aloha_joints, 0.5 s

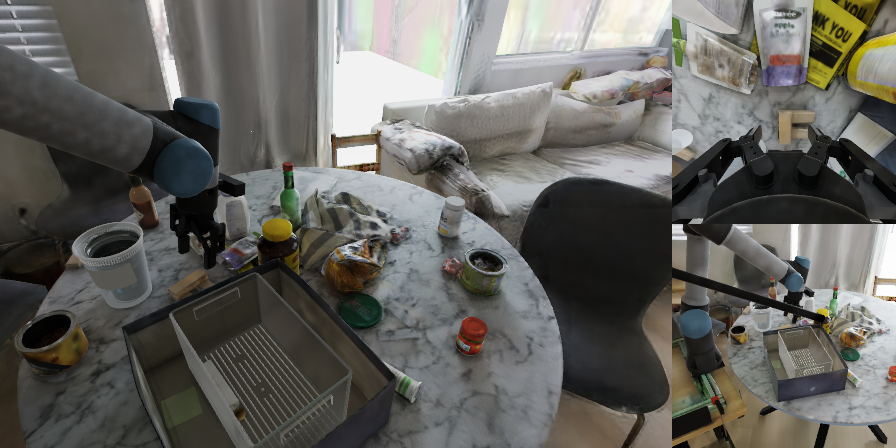R joints -191 -76 117 -117 -92 -10, 456 41 74, -23 0 -97, 0 -100 0, 72. Camera 138 -516 557, 68 47 -57, 58 -82 2
[-3.326, -1.334, 2.034, -2.041, -1.613, -0.180, 0.85]

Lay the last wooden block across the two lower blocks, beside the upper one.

[-3.327, -1.340, 2.025, -2.028, -1.614, -0.181, 1.00]
